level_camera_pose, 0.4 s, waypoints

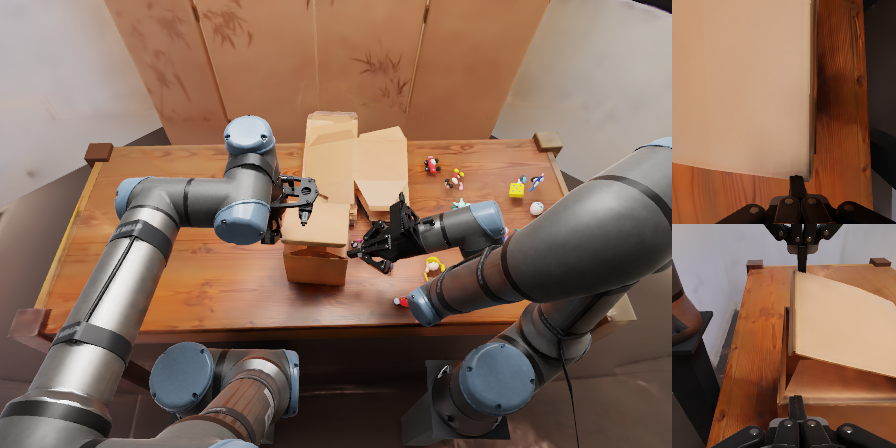R 40 833 439, -86 51 2, 2 0 100, 1. L -128 781 458, 2 100 1, -6 1 -100, 0. Camera 983, 0 85 53, 100 0 0
R510708360414551502502500600001 L468695364502600501494501400000

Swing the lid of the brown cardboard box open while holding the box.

R509705357415553502502500600000 L467698364534594498495500400000
